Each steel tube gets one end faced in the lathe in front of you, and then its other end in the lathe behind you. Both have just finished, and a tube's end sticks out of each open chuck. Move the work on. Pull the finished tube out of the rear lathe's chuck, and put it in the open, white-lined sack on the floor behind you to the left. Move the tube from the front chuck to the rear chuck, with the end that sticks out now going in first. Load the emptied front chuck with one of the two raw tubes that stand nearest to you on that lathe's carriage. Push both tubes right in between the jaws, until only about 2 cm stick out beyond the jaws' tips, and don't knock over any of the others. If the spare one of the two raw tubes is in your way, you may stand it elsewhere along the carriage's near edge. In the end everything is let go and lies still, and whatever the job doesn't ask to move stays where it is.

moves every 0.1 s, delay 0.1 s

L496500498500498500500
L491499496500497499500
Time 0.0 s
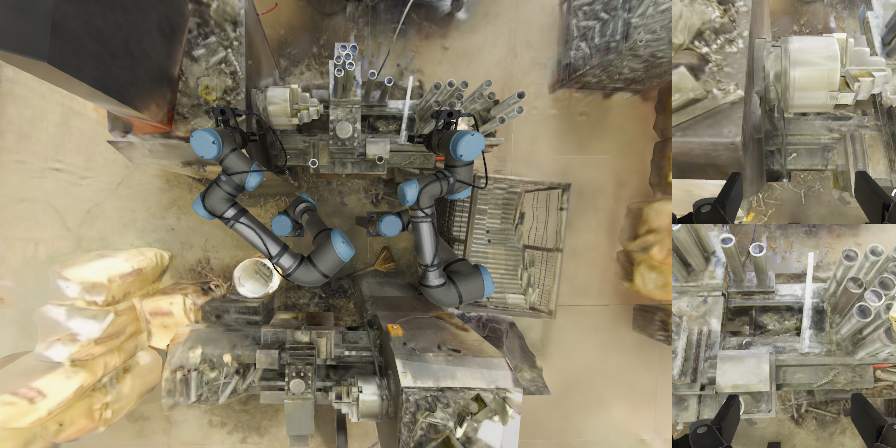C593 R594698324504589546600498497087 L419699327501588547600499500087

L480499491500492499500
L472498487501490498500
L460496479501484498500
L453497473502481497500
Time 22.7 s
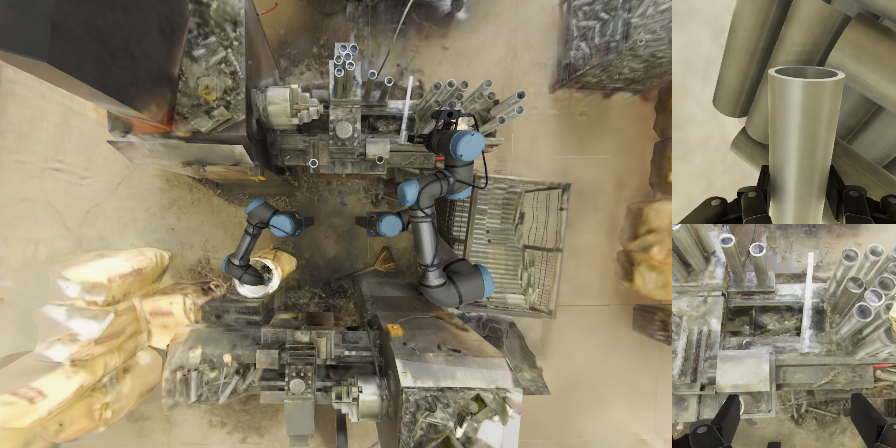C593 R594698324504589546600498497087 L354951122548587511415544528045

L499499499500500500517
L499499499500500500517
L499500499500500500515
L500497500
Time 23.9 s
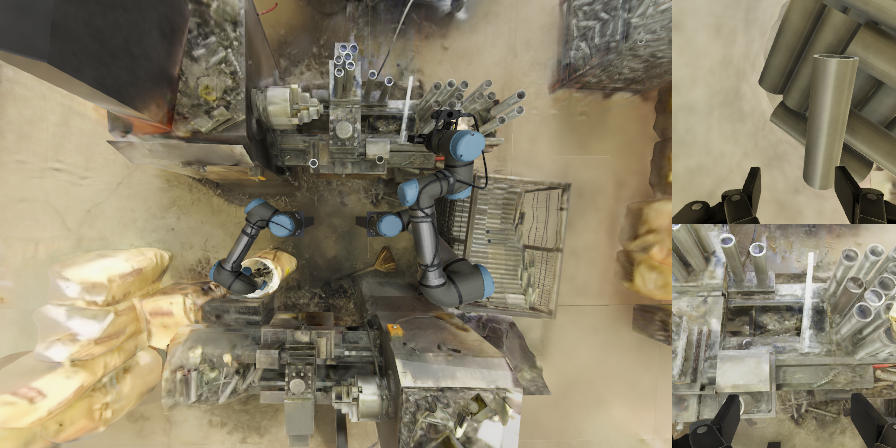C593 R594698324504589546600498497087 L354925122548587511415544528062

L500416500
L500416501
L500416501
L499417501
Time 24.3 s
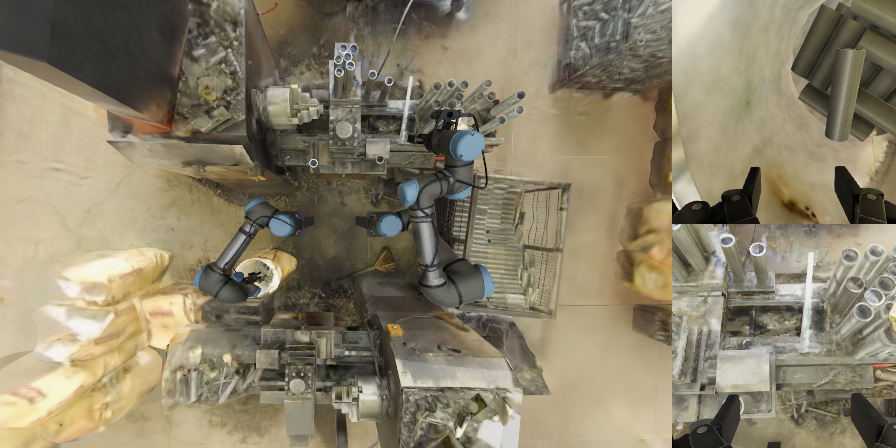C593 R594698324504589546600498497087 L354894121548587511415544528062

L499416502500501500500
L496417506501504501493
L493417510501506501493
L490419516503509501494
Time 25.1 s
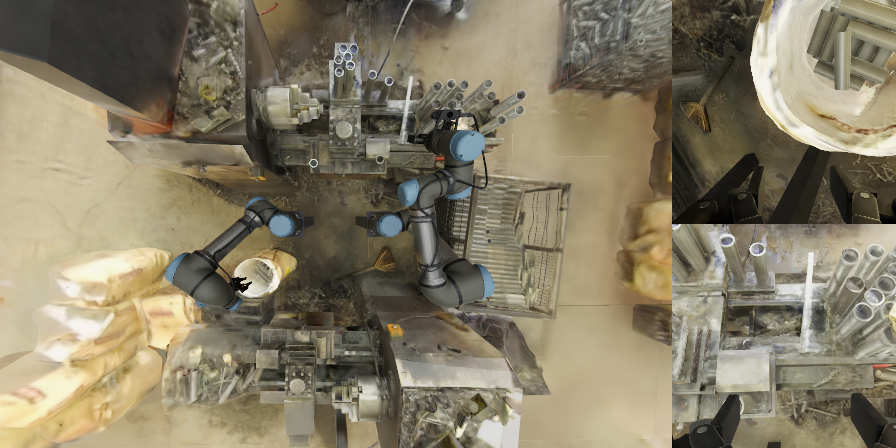C593 R594698324504589546600498497087 L349834130548588507419541543055

L491426537504515502500
L493427542504516502500
L494428543505516501500
L495430547505517501500
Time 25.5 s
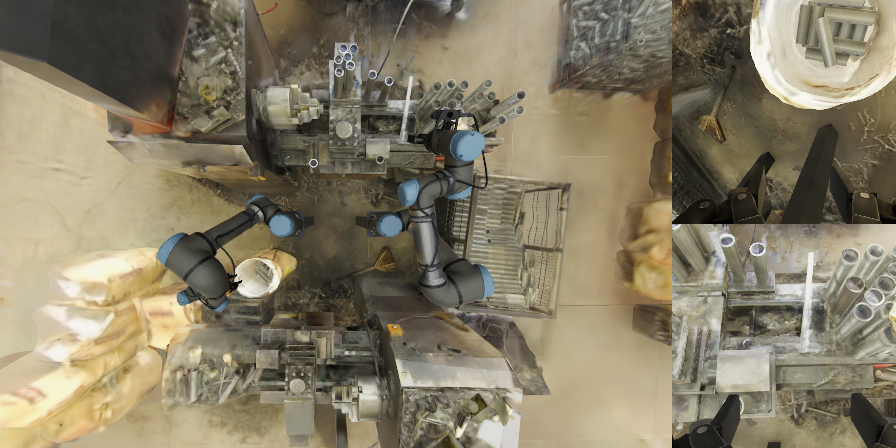C593 R594698324504589546600498497087 L346807143546589502428536559055

L495432548505518501500
L494434551504519502500
L494435552504520501500
L493436554505521501500
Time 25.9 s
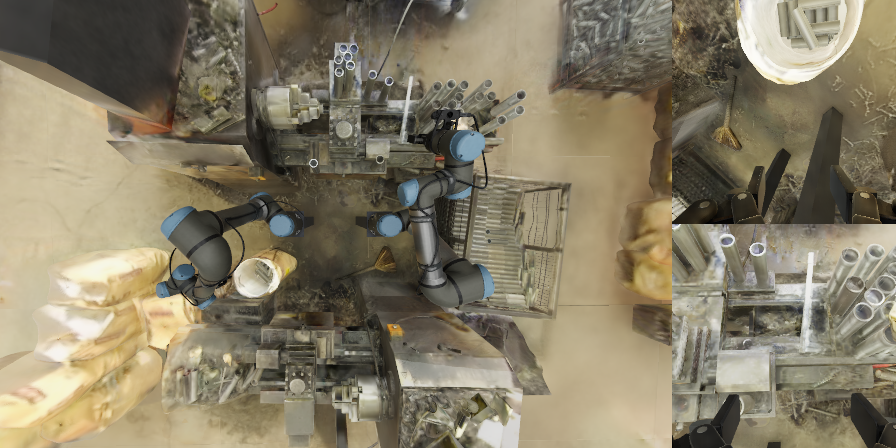C593 R594698324504589546600498497087 L344782160545589497443531576055

L493436554505522500500
L491437554505523501500
L490438555504523501500
L490439557504524500500
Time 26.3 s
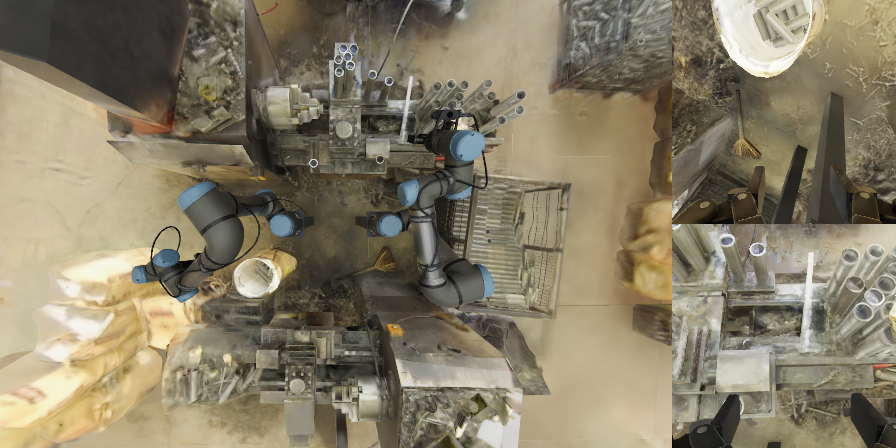C593 R594698324504589546600498497087 L342759180542590490466526591055

L491440558504524500500
L493441560504525500500
L494443560504525500500
L497445563504526499500
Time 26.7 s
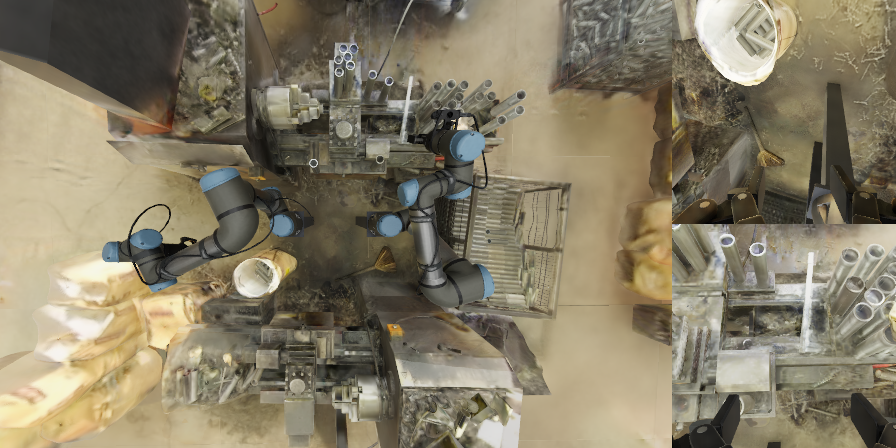C593 R594698324504589546600498497087 L339737201538591482495521598055

L500447564504527499500
L505450567504528499500
L507452568504528499500
L512456569503529498500
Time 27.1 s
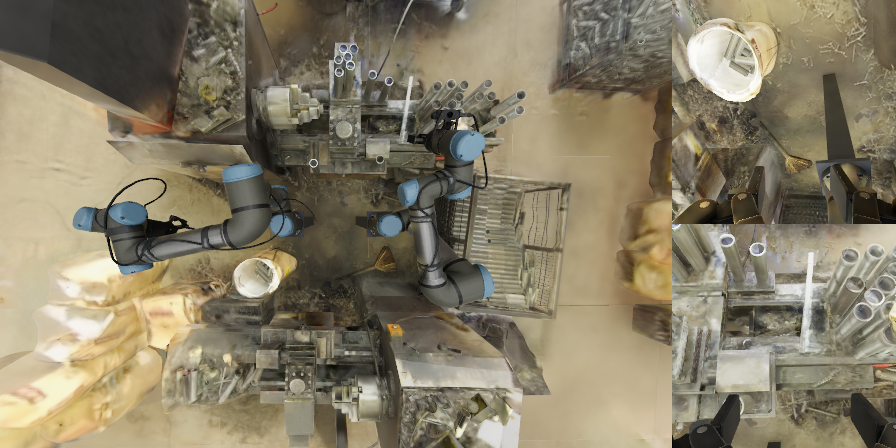C593 R594698324504589546600498497087 L339718225531592475529516594055

L515458570503529498500
L522463571503531498500
L525466571503531498500
L531472572503533498500
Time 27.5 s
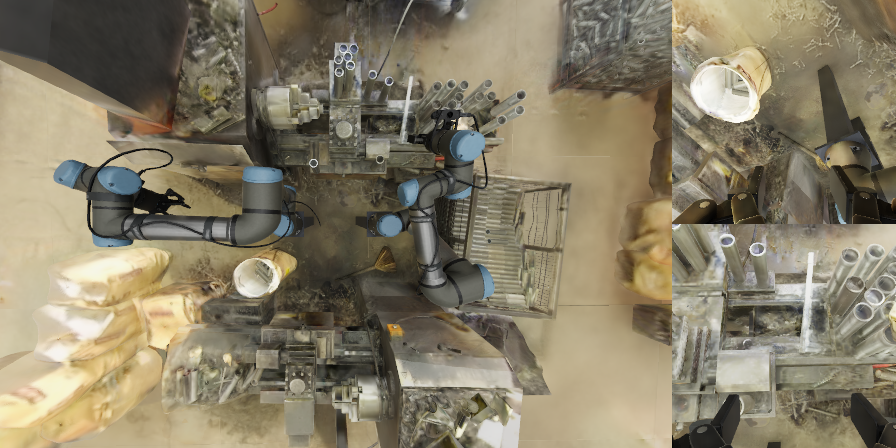C593 R594698324504589546600498497087 L346703250523592468562511578055

L534475571503533498500
L540481570503534497500
L543484569502534497500
L548488568502534497500
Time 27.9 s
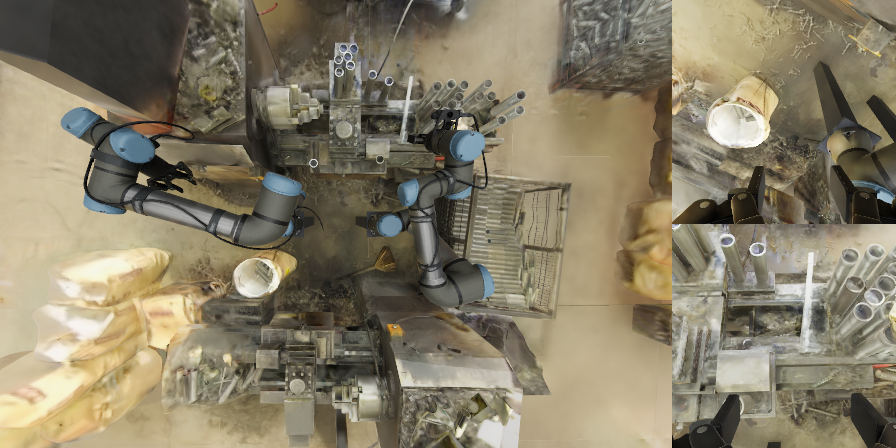C593 R594698324504589546600498497087 L359695276511593464589507546055

L550490566502535497500
L554495563501535496500
L556498562501535496500
L558502560500534497500
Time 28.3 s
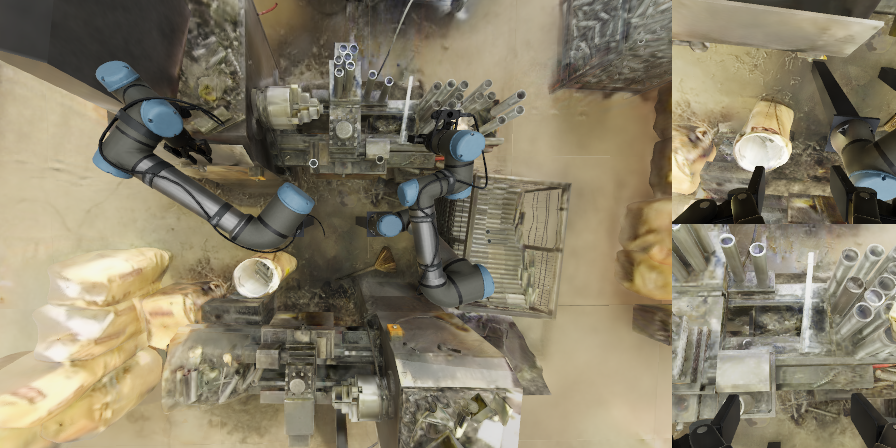C593 R594698324504589546600498497087 L378692299499593464600503503055

L559504559501534497500
L561507557500533497500
L562509557500533496500
L562513556499532496500
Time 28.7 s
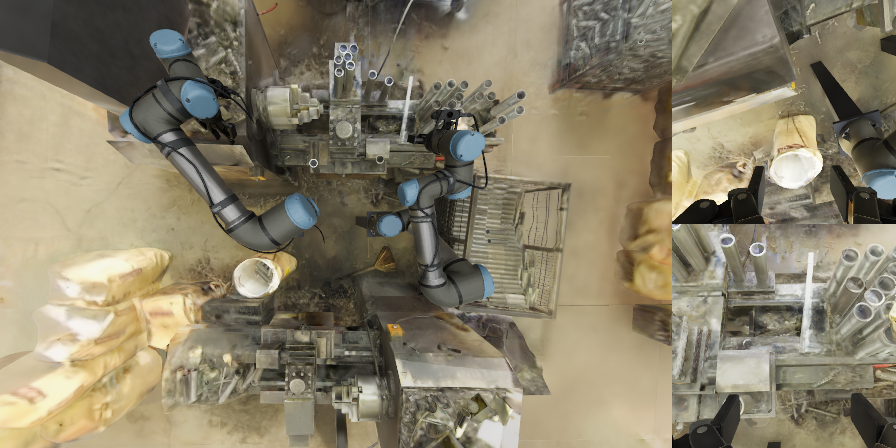C593 R594698324504589546600498497087 L399693320488594468592499462055

L562515556499531496500
L562519555499529497500
L561521555499527497500
L560526554499526497500
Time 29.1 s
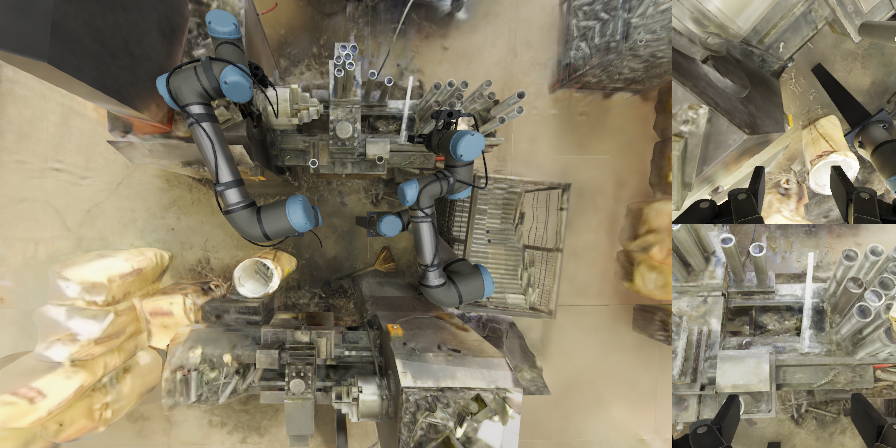C593 R594698324504589546600498497087 L422698340480594473571495430055

L559528554499525497500
L559532553499523497500
L559534552499522497500
L558539550498520497500
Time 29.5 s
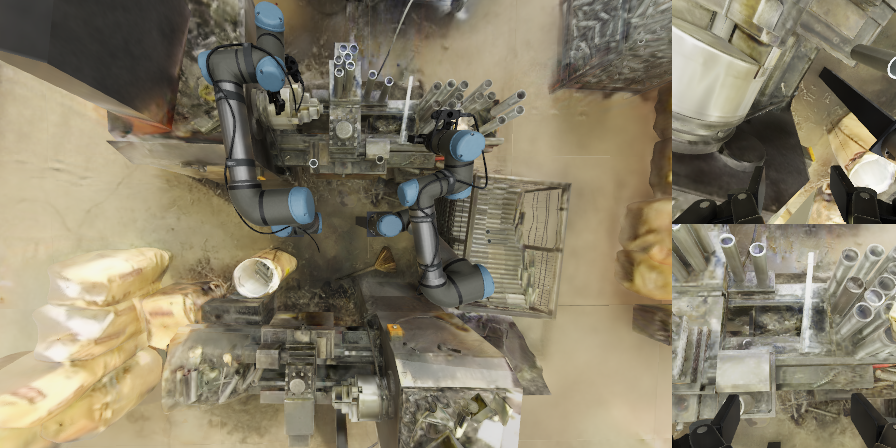C593 R594698324504589546600498497087 L444708359476595479546492412055

L557541549498520497500
L556544546498518498500
L557546544498518498500
L556548540498517498500
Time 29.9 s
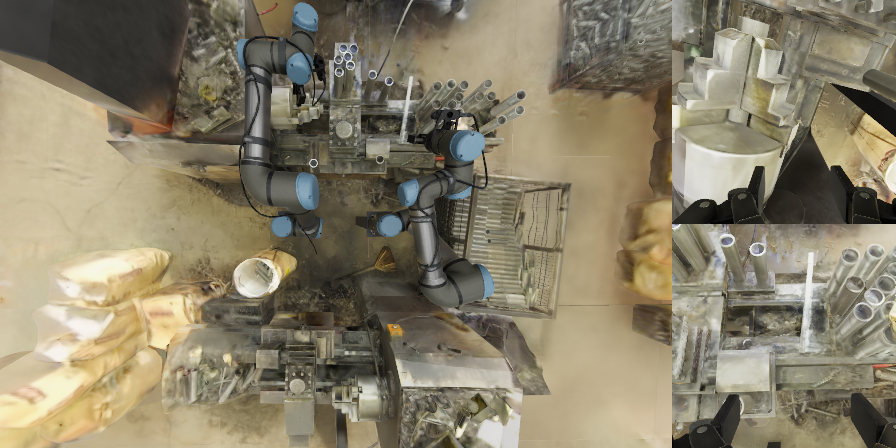C593 R594698324504589546600498497087 L464723376475595483523489403055

L555548538498516498500
L547543530499513498500
L540538524499511498500
L526526515499507499500
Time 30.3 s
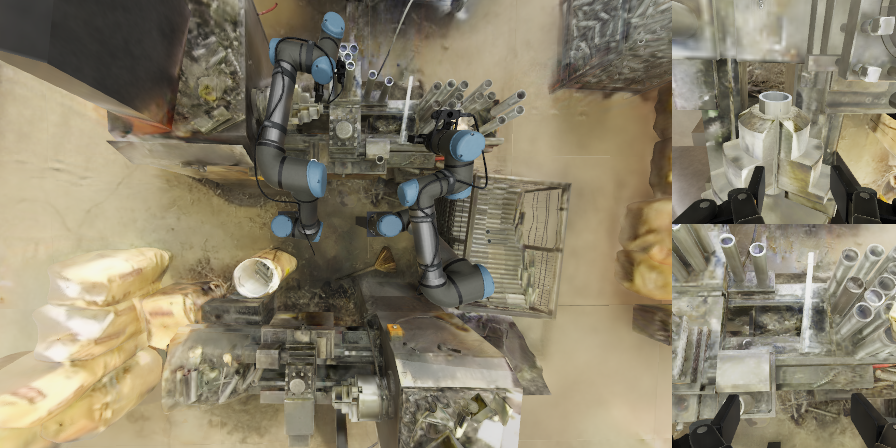C593 R594698324504589546600498497087 L483739388474596486505487401055

L518519511499505500500
L508509505
L504505502
hold
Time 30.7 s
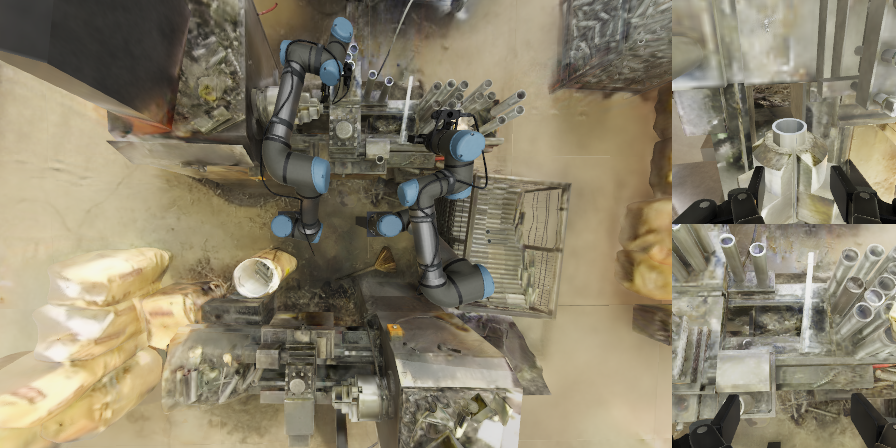C593 R594698324504589546600498497087 L489745392474596487499486401055

hold
L500502500
L500502500
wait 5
L500507499
L500514499
L499531497
L499541497
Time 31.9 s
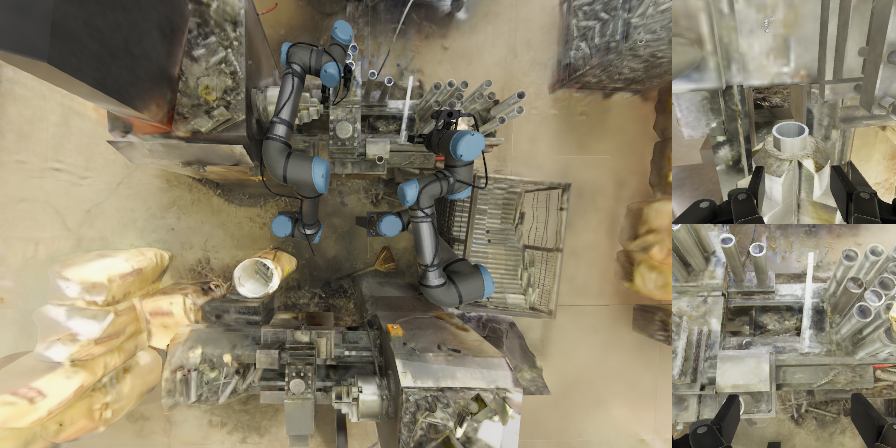C593 R594698324504589546600498497087 L489748392474596487499486401055

L498545495
L497541496500501499500
L496532496
L496527497
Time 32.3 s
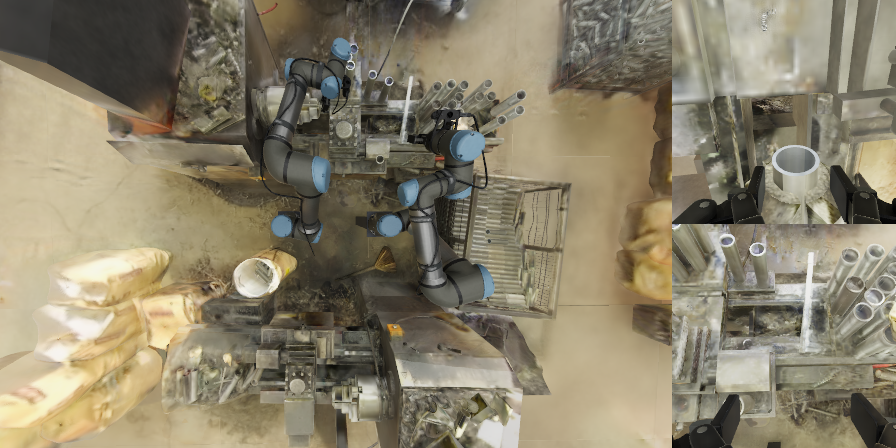C593 R594698324504589546600498497087 L489763390474596487498486401055

L498516498
L498511499
L499504500
L499503500
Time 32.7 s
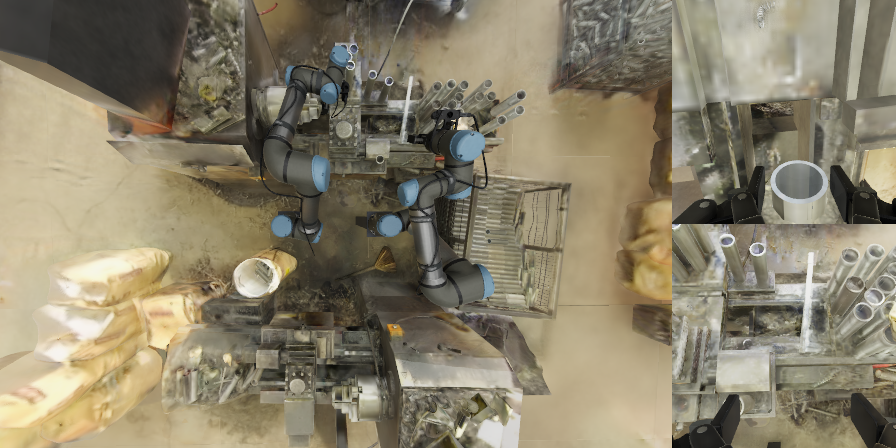C593 R594698324504589546600498497087 L488769390474596487498486401055

hold
hold
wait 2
L500500499500500500460
L500499500500500500460
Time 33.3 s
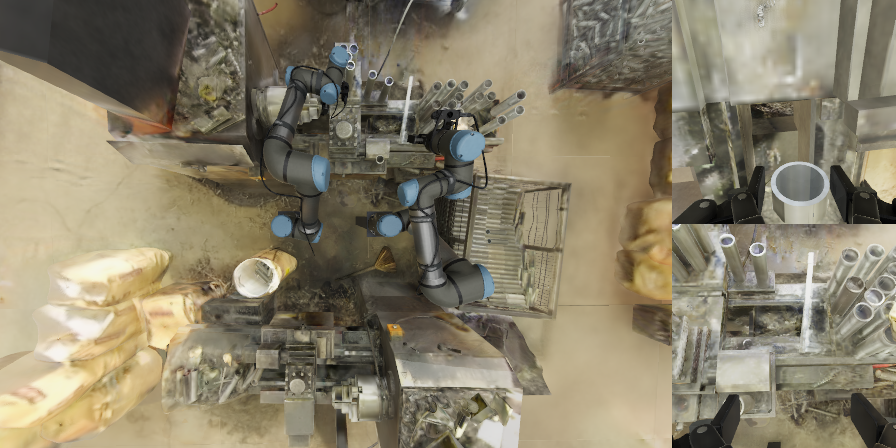C593 R594698324504589546600498497087 L488769390474596487498486401055

L500499500500500500460
L500499500500500500460
L502499500500500500460
L505498500500500500460
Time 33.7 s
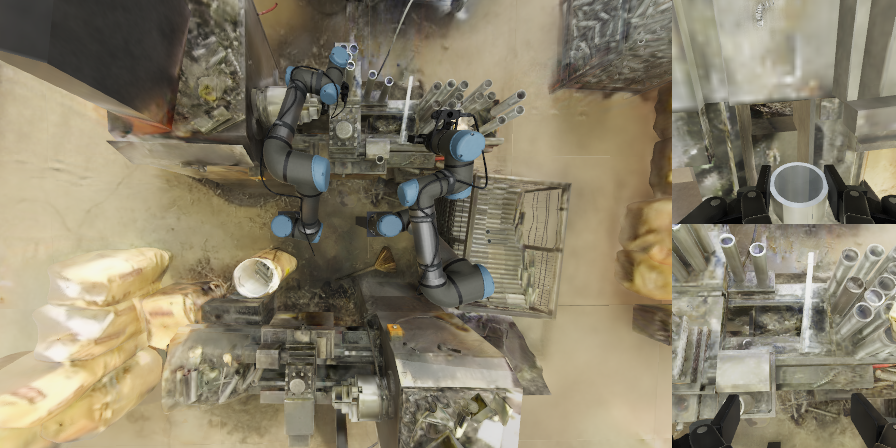C593 R594698324504589546600498497087 L488769389474596487498486401045

L515497500
L523497500
L532499501
L535501501
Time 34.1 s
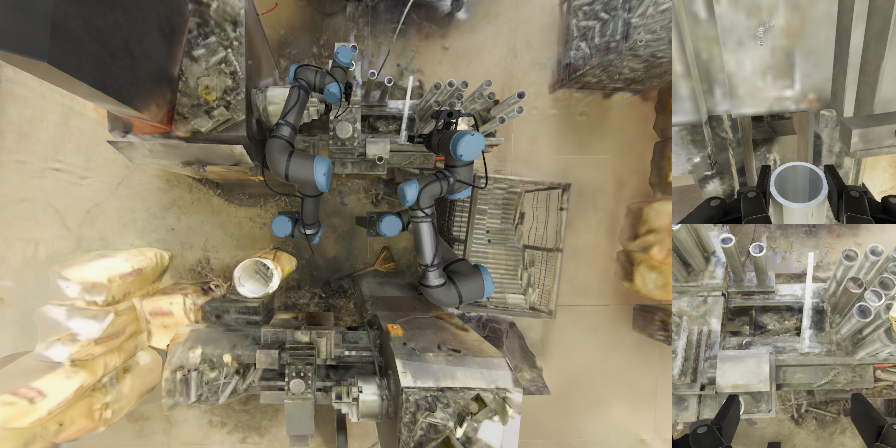C593 R594698324504589546600498497087 L493768389474596487498486401045

L536505501
L533508500
L524509500
L517507500
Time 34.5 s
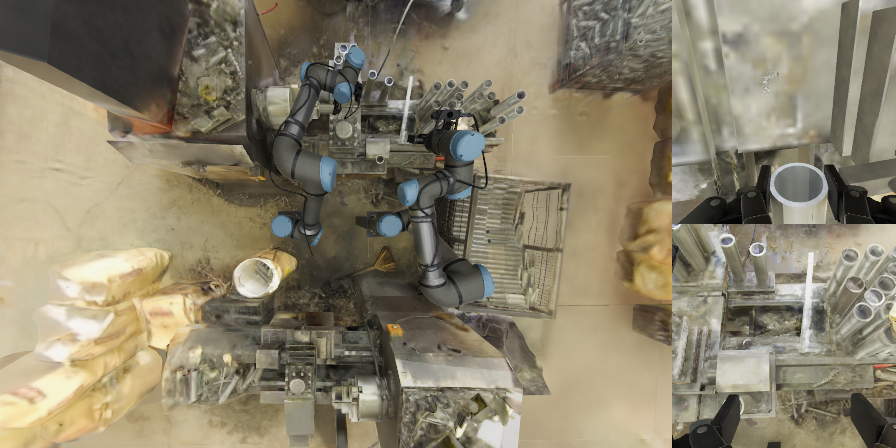C593 R594698324504589546600498497087 L505770390474596487498486401045

L508504500
L504502500
L501500500500500500514
L501500500500500500508
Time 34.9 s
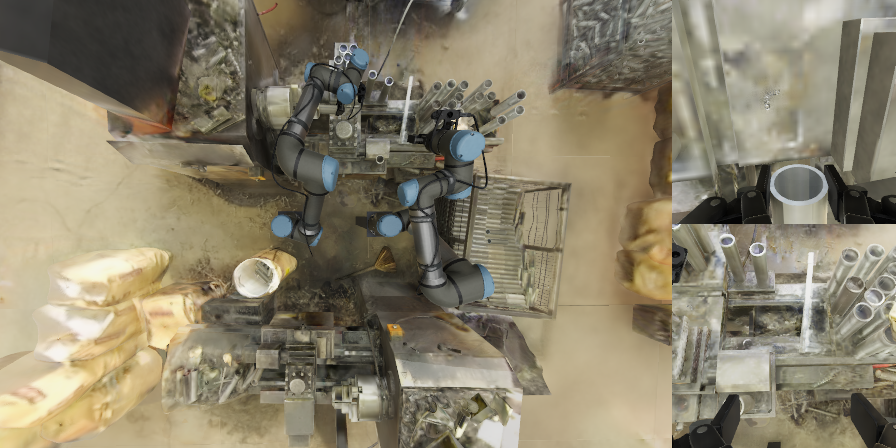C593 R594698324504589546600498497087 L508771390474596487498486401045

L501500500500500500508
L501500500500500500506
L496499500
L491498500
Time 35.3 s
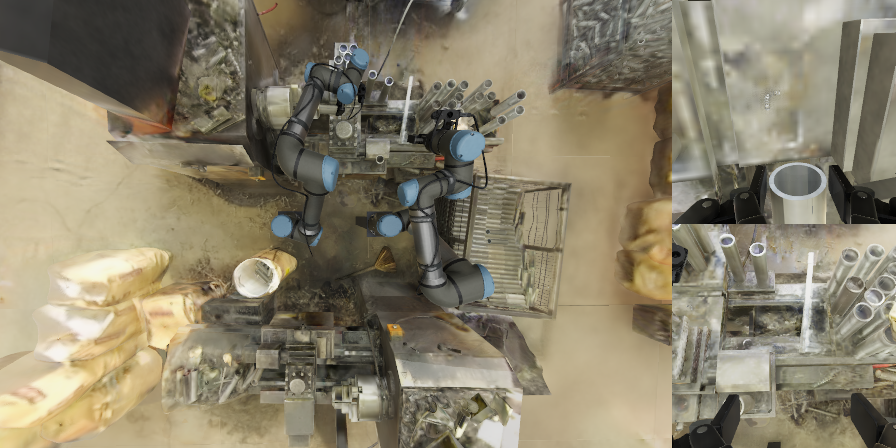C593 R594698324504589546600498497087 L508771390474596487498486401053

L479496500
L471494501
L464495500
L463497500
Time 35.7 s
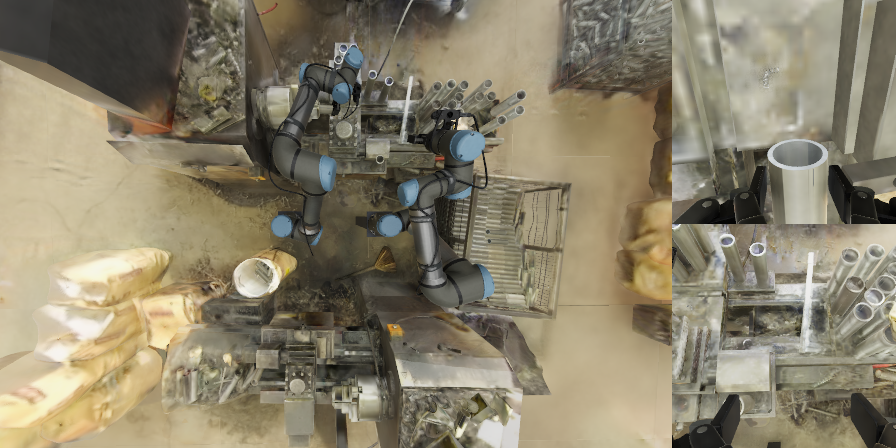C593 R594698324504589546600498497087 L501771390474596487498486401053

L467498499
L471498499
L482498499
L488498499
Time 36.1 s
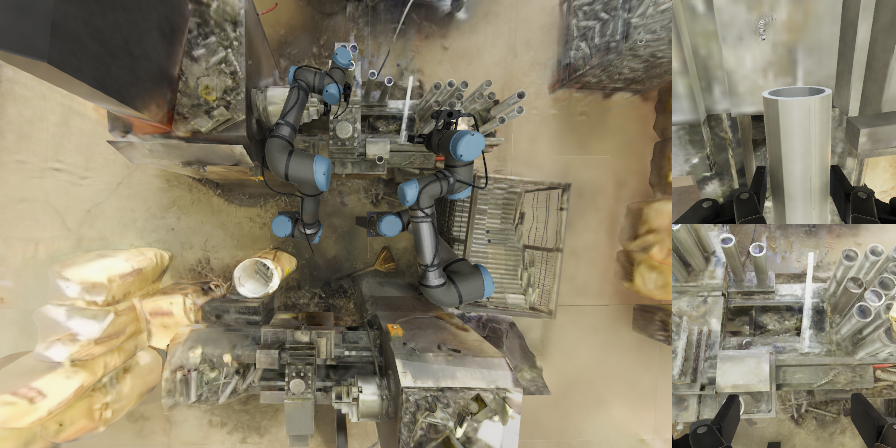C593 R594698324504589546600498497087 L490770390474596487498486401053

L496498500
L497498499
L499498500
hold
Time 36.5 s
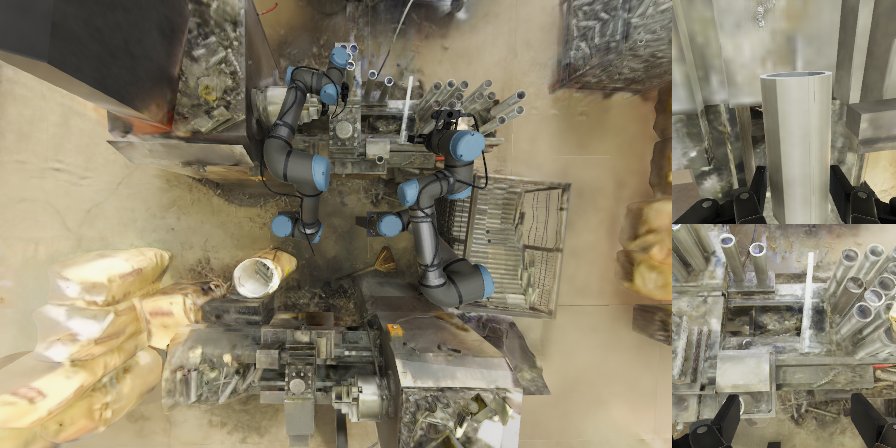C593 R594698324504589546600498497087 L488770390474596487498486401053

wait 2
L499499500500500500460
L499499500500500500460
L500499500500500500460
L500500500500500500460
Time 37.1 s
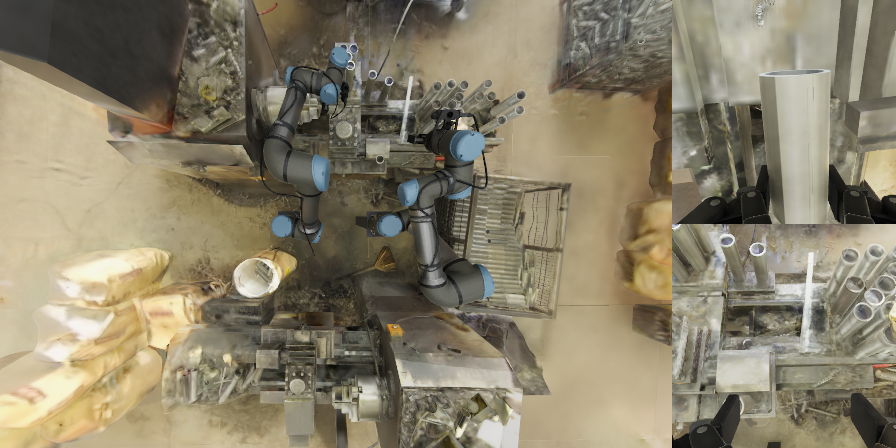C593 R594698324504589546600498497087 L488770390474596487498486401045

L504500500500500500460
L508500500500500500460
L520500500
L530502501
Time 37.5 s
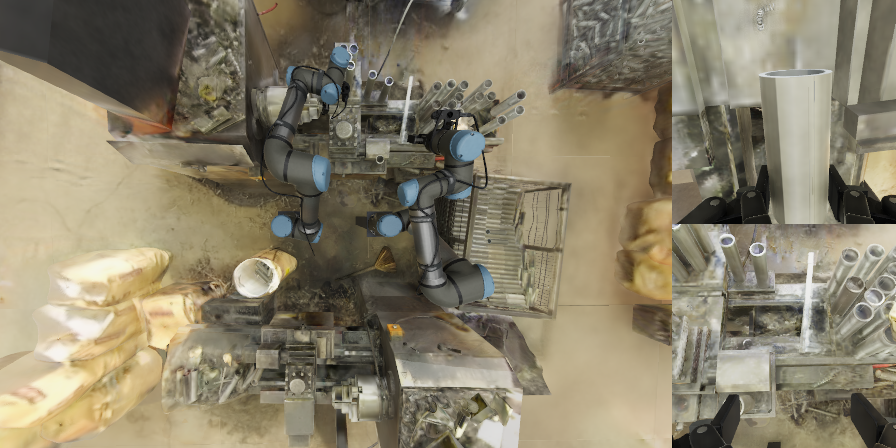C593 R594698324504589546600498497087 L489769390474596487498486401046

L539502502
L542501502
L538491503
L533482504
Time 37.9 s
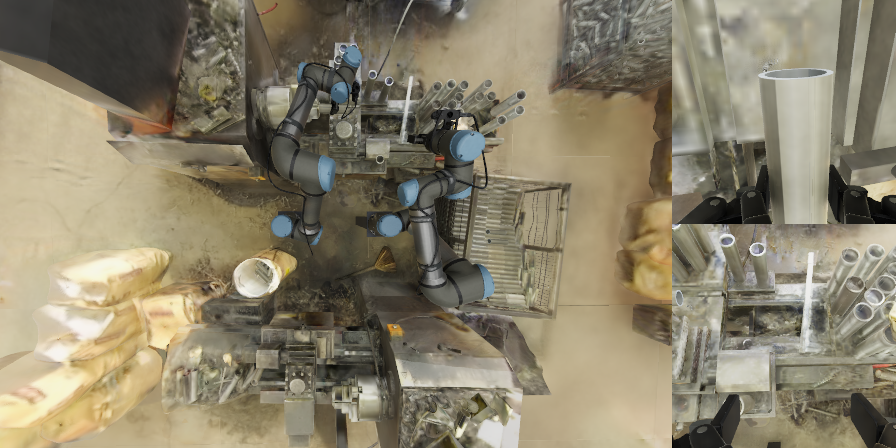C593 R594698324504589546600498497087 L502769390474596487498486401046

L521463504
L513452503
L505441501
L503438501
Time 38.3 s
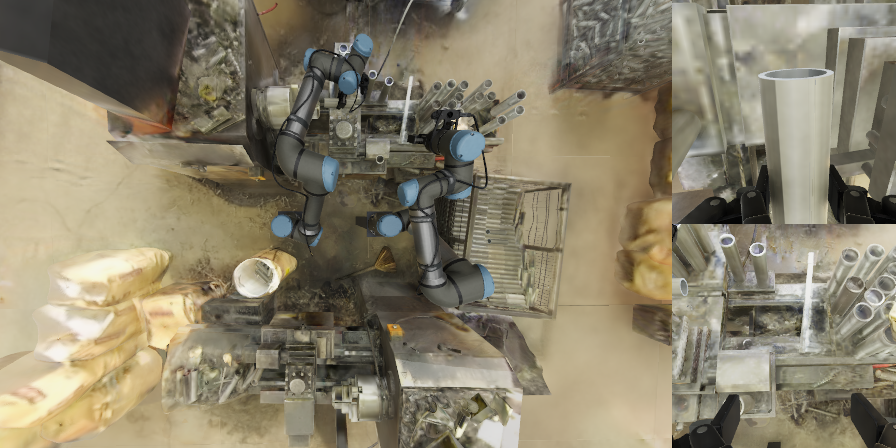C593 R594698324504589546600498497087 L509756391474596486498485401046

L501450500
L501464501
L500486500
L501494501
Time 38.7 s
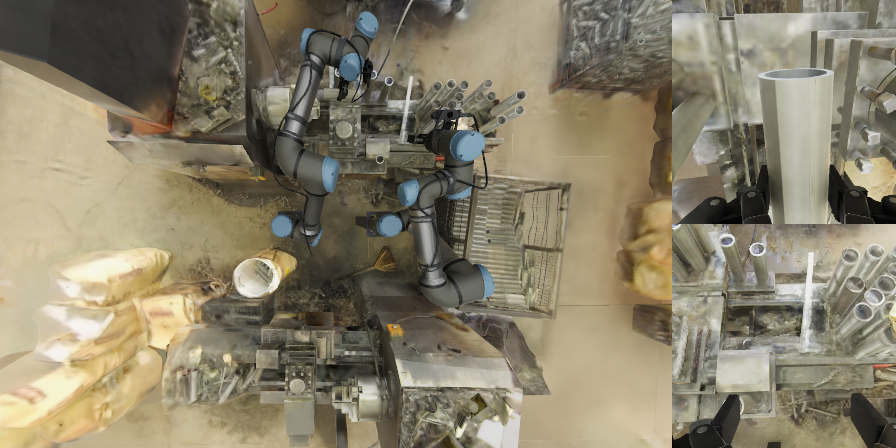C593 R594698324504589546600498497087 L510739391474596487498486401046

L500502500
L501502500
L501502500
L501502500
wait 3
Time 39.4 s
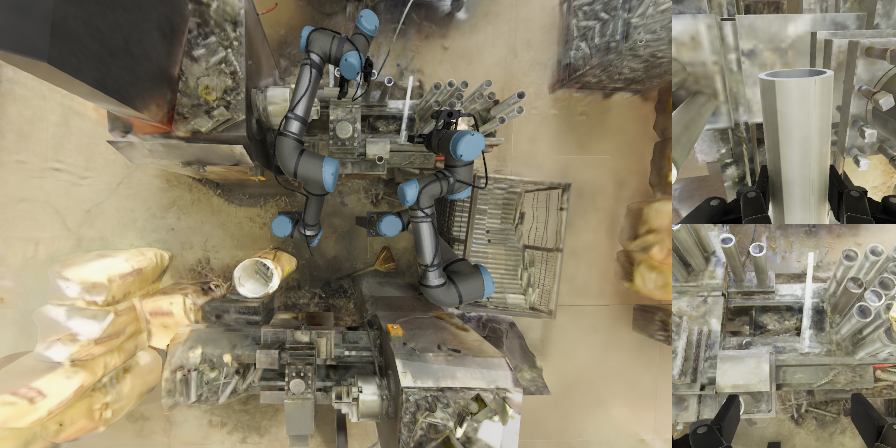C593 R594698324504589546600498497087 L510738391474596487498486401046

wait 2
L495496498501498500490
L490492496501497500490
L478480489502493499490
L469471485503491498490
L455460475504486497490
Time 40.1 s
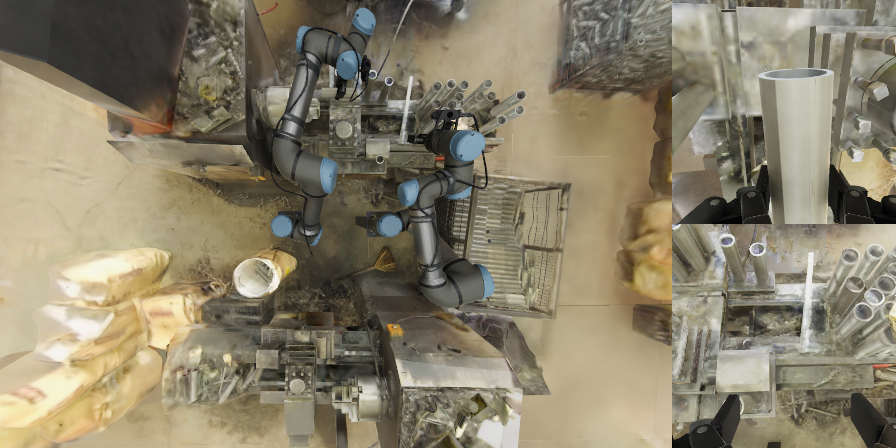C593 R594698324504589546600498497087 L506735389475596487503487401046

L447455470505483497490
L440453463505480497490
L438454460506479497490
L437459456505478497490
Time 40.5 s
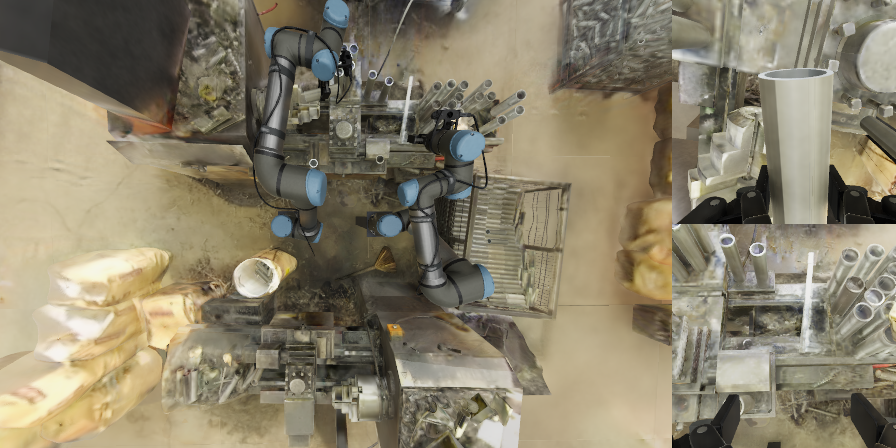C593 R594698324504589546600498497087 L486720378482598488524492403046

L436462453506477497490
L436468451505476497490
L435471450506475496490
L434476449505473496490
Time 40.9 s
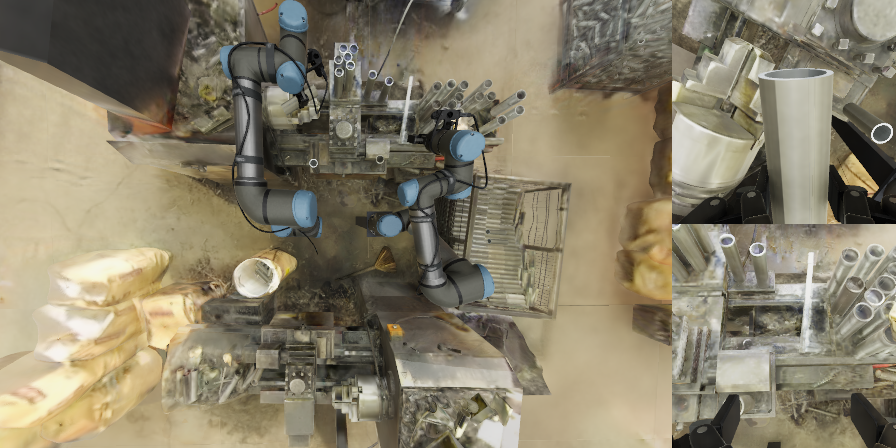C593 R594698324504589546600498497087 L463707362489599490551497414046

L433479448506472497490
L432484448505471497490
L431486448505470497490
L430490448505468497490
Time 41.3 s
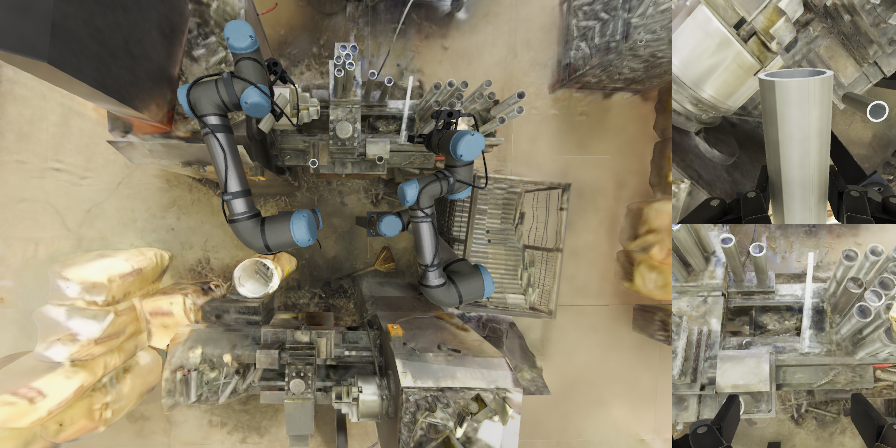C593 R594698324504589546600498497087 L439700343496600494577499437046

L431492448505466497490
L432494447505464498490
L433495446505464498490
L434497444505463498490
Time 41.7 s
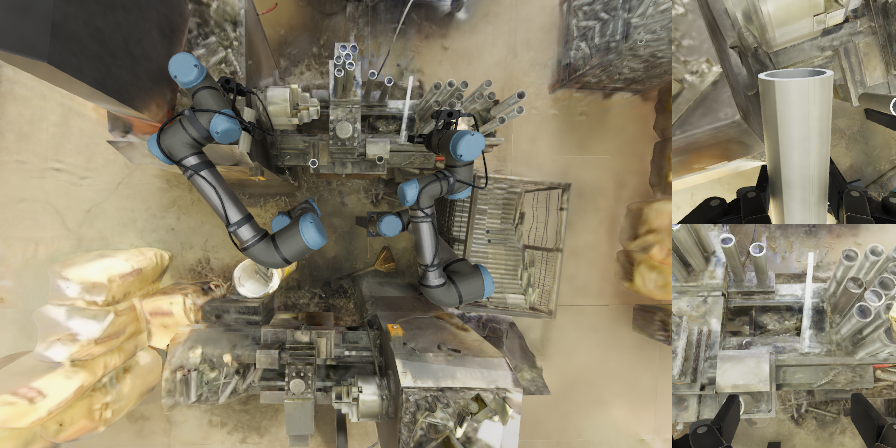C593 R594698324504589546600498497087 L413697325501600500597499475046

L435498442506462498490
L438498440506460498490
L440499438506460499490
L444499435505460499490
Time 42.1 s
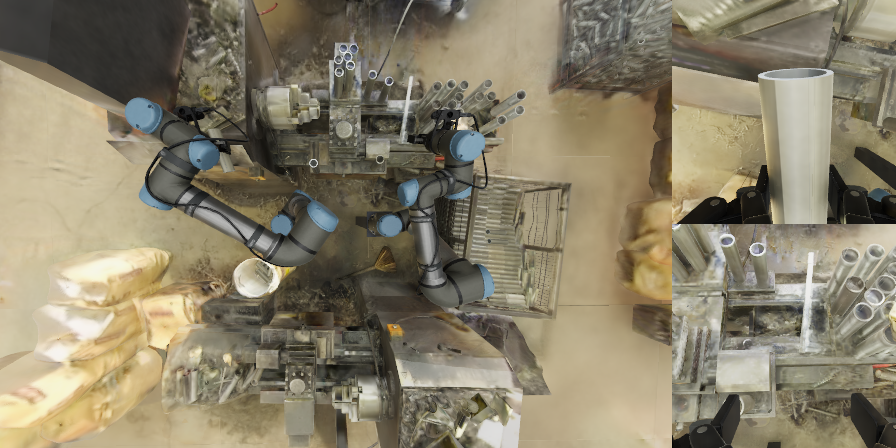C593 R594698324504589546600498497087 L390696304501600508597497523046

L446500432505459499490
L452500428506458500490
L455501426506458501490
L461501424506459501490
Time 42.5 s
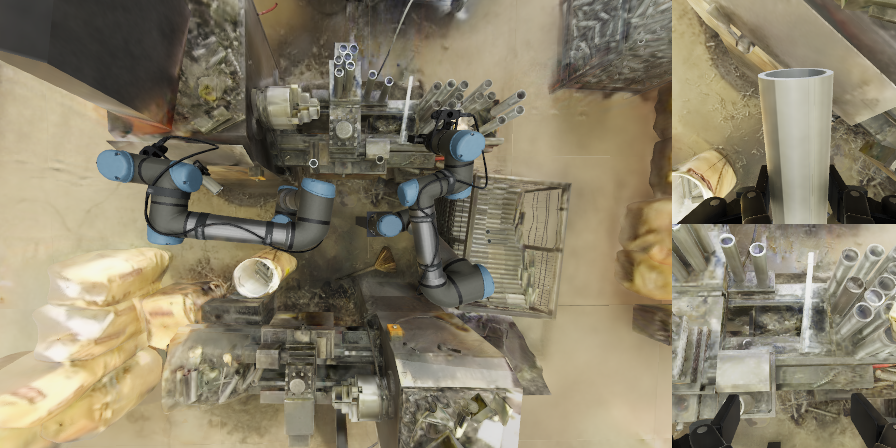C593 R594698324504589546600498497087 L370696279496599514573493568046

L463501422505459501490
L471502419505458502490
L475503417505458503490
L483504416505459503490
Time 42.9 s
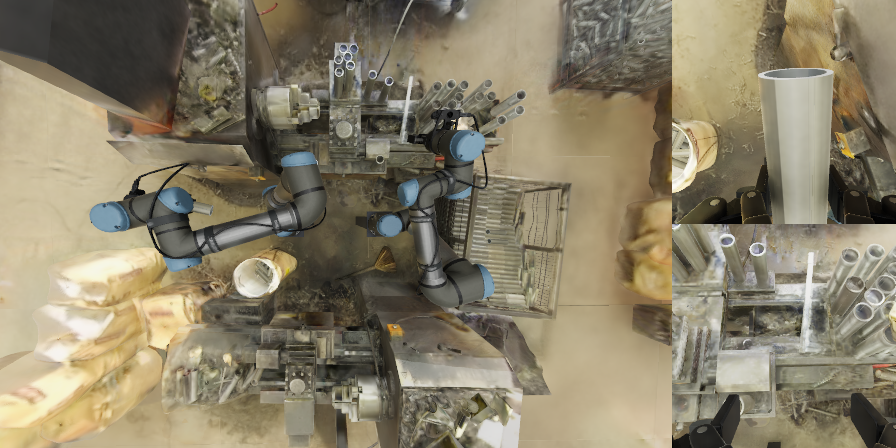C593 R594698324504589546600498497087 L357696251486598516529488595046

L486505415505460503490
L495506414505460504490
L499506414505460504490
L507507414504460505490
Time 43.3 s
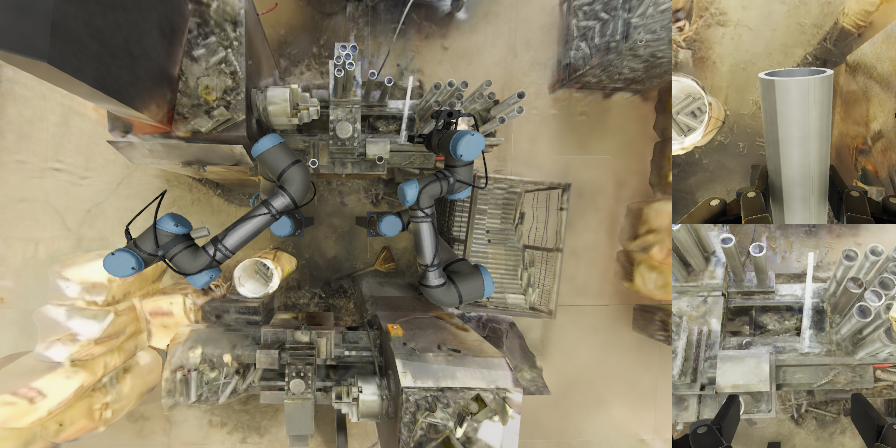C593 R594698324504589546600498497087 L352698220474596512480482596046

L510507414504461504490
L517509415504462505490
L521508416504462505490
L528509418504463506490
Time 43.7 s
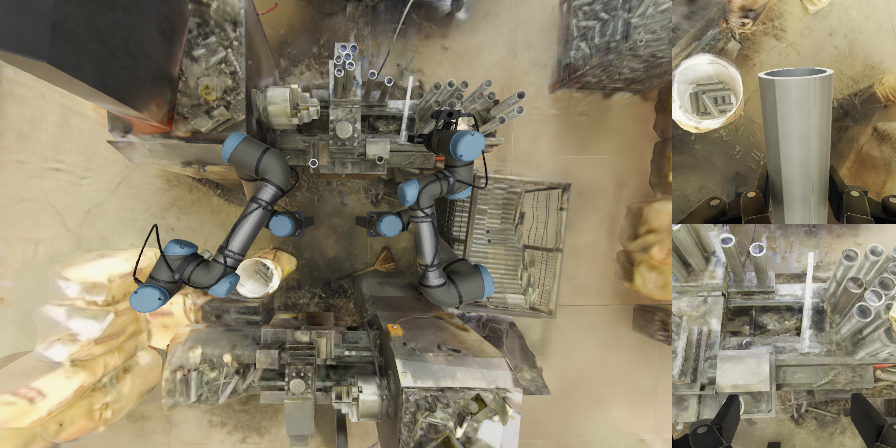C593 R594698324504589546600498497087 L356701189465594502438475574046

L532508419504464506490
L538507422503465506490
L541507423503465506490
L545505426503466507490
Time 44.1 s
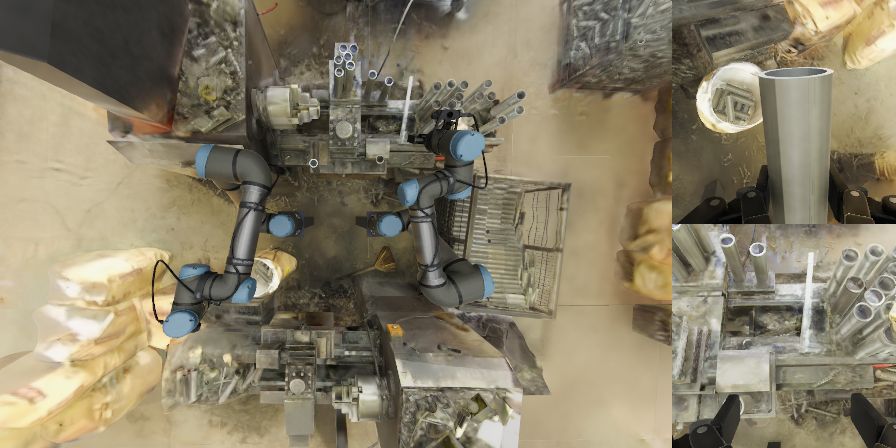C593 R594698324504589546600498497087 L368703159460591489414467539046

L547505427503468507490
L551503429502469507490
L553502430502470507490
L556498432501470508490
